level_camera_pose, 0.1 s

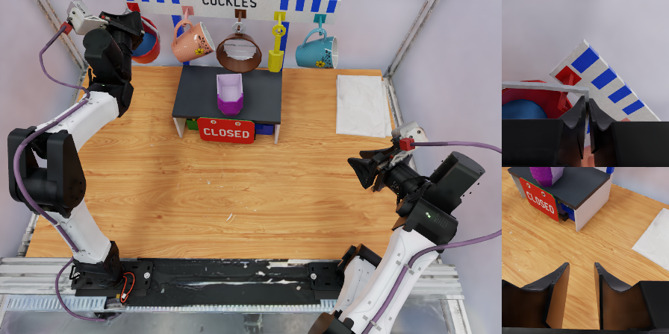R 251 594 332, -52 21 83, 84 -1 54, 29. L -290 517 694, -11 -19 98, 68 -73 -6, 5. Camera 855, 1 89 46, 100 -2 0
R563648333448521583584499554029 L428629424489481598568427494005

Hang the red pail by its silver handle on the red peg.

R563648333447521583584500554030 L427631424488483598568427495000
